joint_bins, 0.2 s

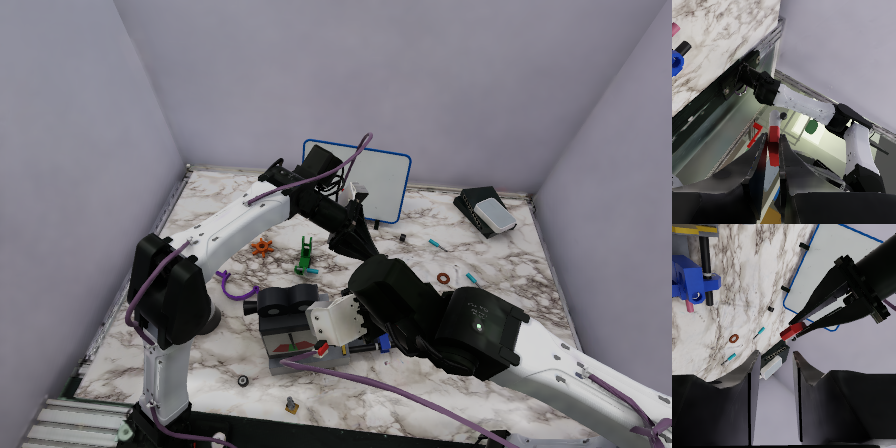R joints 65 75 80 -54 24 -65, 222 -59 288, 62 36 -70, 60 37 71, 29. L joints -30 115 107 -49 58 -52, 304 -49 259, -18 -87 -46, 15 -48 86, 10. Camera -77 5 810, 63 4 -78, 9 -100 3

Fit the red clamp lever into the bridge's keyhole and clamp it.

134 131 127 127 140 108 85 128 128 128 128 128 128 0
